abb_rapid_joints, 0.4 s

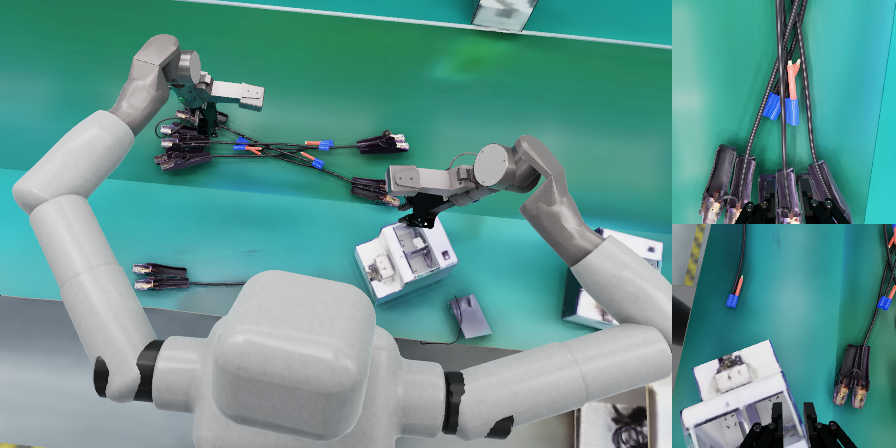R joints 103 68 -103 -113 40 28 66, 339 -149 217, -6 50 -86, 99 12 1, 17. L joints -91 36 111 -58 -22 18 -71, 544 280 87, 1 -8 -100, -100 -3 0, 19. Camera -16 -40 1217, 31 2 -95, 10 -99 1
T_ROB_R: MoveAbsJ [102.8,68.3,-102.8,-113.3,40.4,28.1,66.0], vmax, fine, tool0;
T_ROB_R: g_MoveTo 17.4;
T_ROB_L: MoveAbsJ [-91.3,36.2,110.6,-58.0,-22.1,18.1,-70.9], vmax, fine, tool0;
T_ROB_L: g_MoveTo 19.3;

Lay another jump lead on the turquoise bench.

T_ROB_R: g_MoveTo 17.7;
T_ROB_L: MoveAbsJ [-87.3,34.5,110.9,-54.4,-22.5,16.0,-67.8], vmax, fine, tool0;
T_ROB_L: g_MoveTo 18.1;
